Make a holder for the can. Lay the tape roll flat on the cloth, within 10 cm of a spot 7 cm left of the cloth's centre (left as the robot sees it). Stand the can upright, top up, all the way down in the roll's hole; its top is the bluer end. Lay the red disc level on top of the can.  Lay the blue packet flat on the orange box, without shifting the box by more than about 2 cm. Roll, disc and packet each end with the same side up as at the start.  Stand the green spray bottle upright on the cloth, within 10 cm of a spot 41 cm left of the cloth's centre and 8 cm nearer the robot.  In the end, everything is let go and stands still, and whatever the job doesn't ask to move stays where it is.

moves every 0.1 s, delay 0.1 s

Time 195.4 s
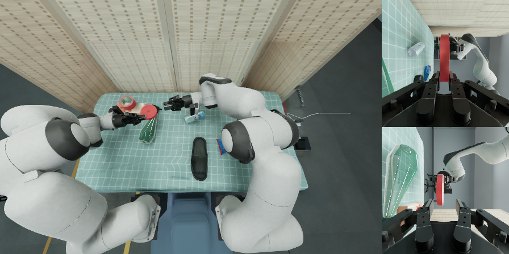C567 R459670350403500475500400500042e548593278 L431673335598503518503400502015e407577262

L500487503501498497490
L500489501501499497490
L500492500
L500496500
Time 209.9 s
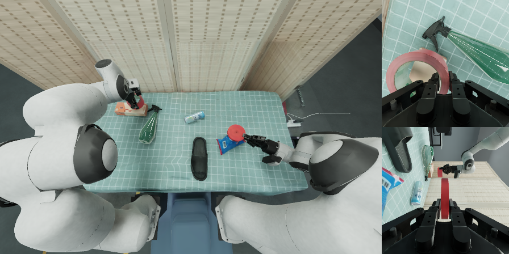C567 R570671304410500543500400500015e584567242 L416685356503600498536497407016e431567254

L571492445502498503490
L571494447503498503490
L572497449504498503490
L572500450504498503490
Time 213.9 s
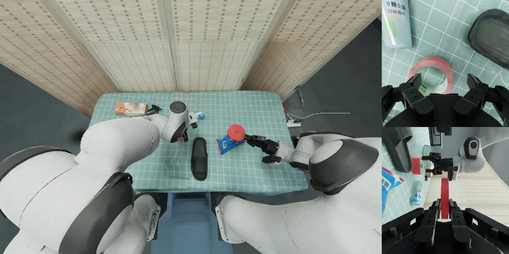C567 R570671304410500544500400500015e584567242 L487699323499600501537501407085e448564244

L551472563495501509500
L554482568495501509500
L554488571494501509500
L551499570494501509500
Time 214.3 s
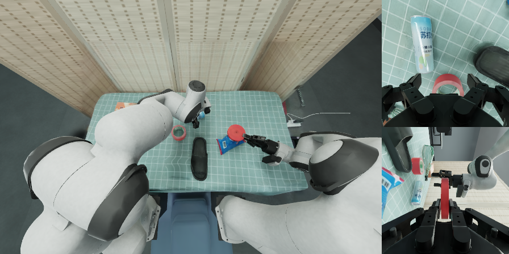C567 R570672304410500544500400500015e584567242 L503690340492600499535502407085e455570251

L549507570494501509500
L533522553495501507500
L519534537496501505500
L507527521497500503500
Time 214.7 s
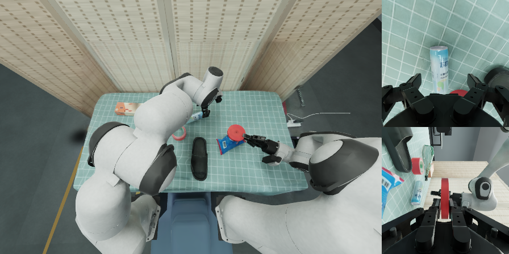C567 R570672304410500544500400500015e584567242 L516695356486599496534501406085e465584264

L500513511497500503500
L498496507
L497486506
L496483504
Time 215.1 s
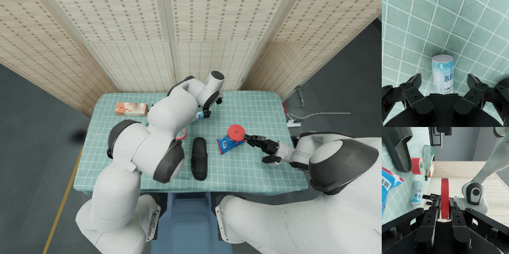C567 R570672304410500544500400500015e584567242 L517702358484599495534501406085e468591268

L495485502
L495489501
L496494499
L497497498
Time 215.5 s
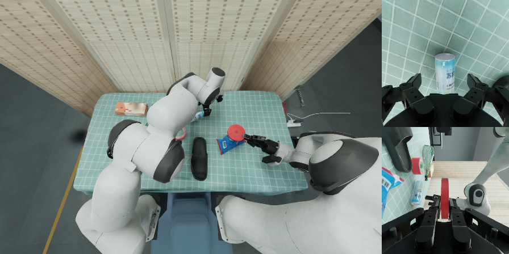C567 R570672304410500544500400500015e584567242 L516699359483598494535501406085e468591268

L498499498
L498499498
L499499498
L499499498
L499499498
L500499498
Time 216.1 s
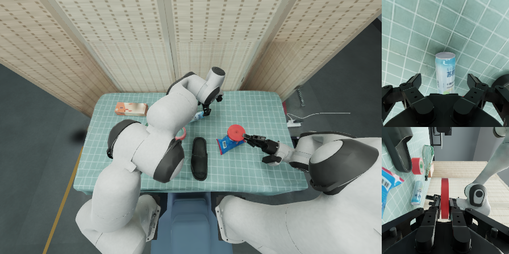C567 R570672304410500544500400500015e584567242 L516699359483598494535500406085e468591268

L500499498
L500500498
L500500498
L500501497
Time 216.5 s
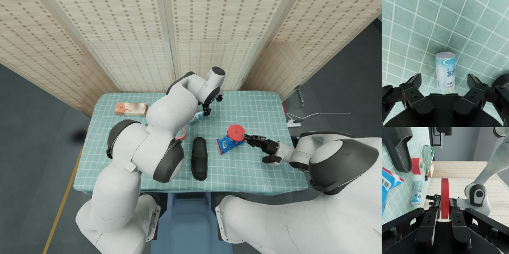C567 R570672304410500544500400500015e584567242 L516698359483598494534500406085e467591268

L500501498
hold
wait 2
L496509498500499499500
L491518497500498499500
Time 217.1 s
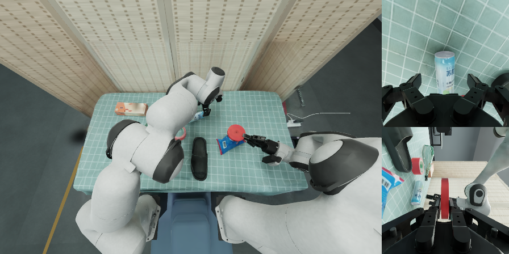C567 R570672304410500544500400500015e584567242 L515699358483598493534500406085e467591268

L490527497500497499500
L491533498501497498500
L494535499501497498500
L497536501502498498500
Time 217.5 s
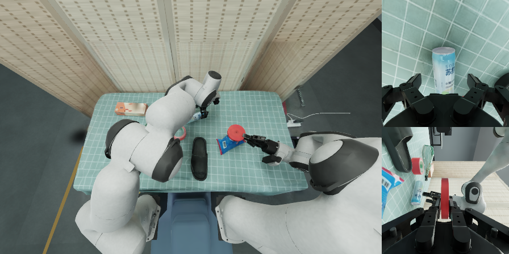C567 R570672304410500544500400500015e584567242 L511705356482598492535499406085e467591269

L500536502502498498500
L501536504502498498500
L505528505
L508520507502498499500
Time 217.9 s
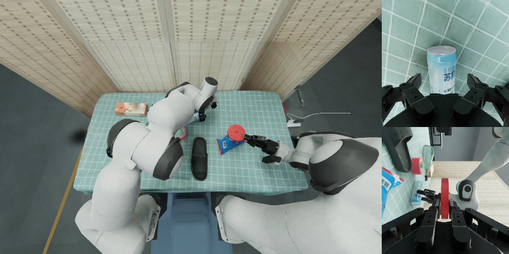C567 R570672304410500544500400500015e584567242 L509713355483598492535499406085e467592270

L508513508502498499500
L509508508502498499500
L508507509502498499500
L508507509502498499500
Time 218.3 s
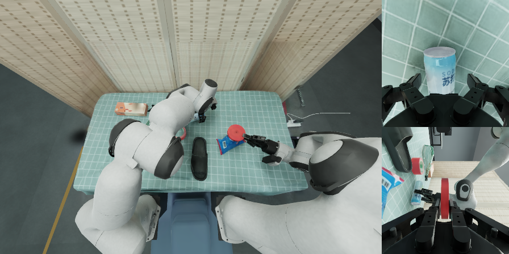C567 R570672304410500544500400500015e584567242 L510715354483598492535498406085e467594270

L508507509502498499500
L508507509502498499500
L507507509502498499500
L506507507
L505505505
L503503502
